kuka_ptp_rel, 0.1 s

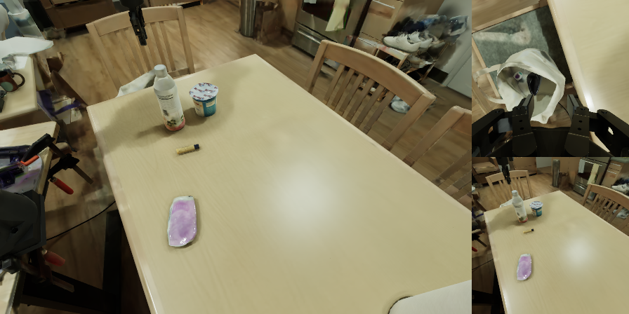R joints -147 -58 83 -114 -90 52, 493 488 158, 0 0 -100, -32 -95 0, 44. Camera 355 -431 530, 31 55 -78, 87 -50 0

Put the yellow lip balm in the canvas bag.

PTP_REL {A1 -2.05, A2 -2.91, A3 2.16, A4 0.72, A5 0.00, A6 -2.41}
GRIP(44.3)
